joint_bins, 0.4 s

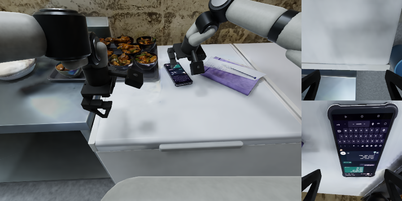R joints -68 24 -49 -71 -67 -65 -48, 608 -67 57, 35 8 -94, -24 97 -1, 89. L joints -83 77 -77 -140 8 54 -68, 365 193 85, 5 2 -100, -100 -3 -5, 89. Torso joints 515. Base. Camera 66 59 401, 70 1 -72, 0 -100 -1

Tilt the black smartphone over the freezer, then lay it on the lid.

134 117 133 138 110 124 137 255 128 128 128 128 128 128 128 252 128 128 128 128
